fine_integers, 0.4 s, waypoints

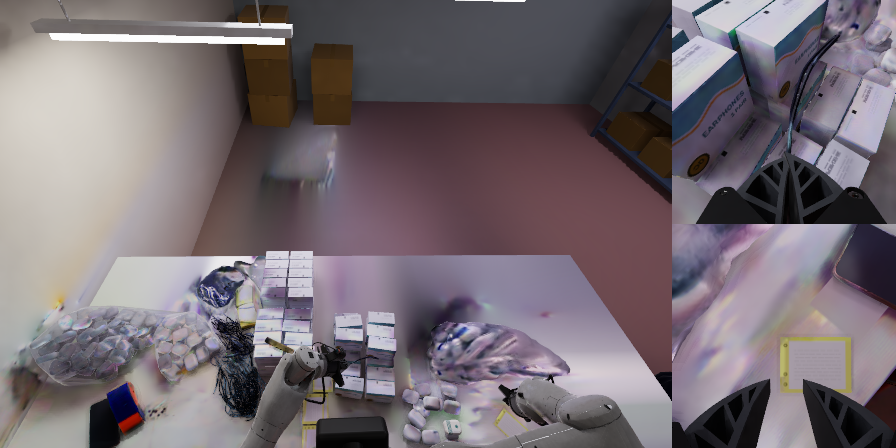R 236 -593 121, 17 -20 -96, -76 -65 0, 25. L 383 -34 151, 29 -61 -73, -90 -43 0, 2. Camera -68 49 1320, 70 -4 -71, -3 -100 3
23614,-59264,12059,27306,-12630,3667,2496,38322,-3413,15115,22053,-13937,8633,212

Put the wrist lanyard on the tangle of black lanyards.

23612,-59262,12058,27310,-12639,3674,2443,38430,-3269,15291,22149,-13949,8548,0
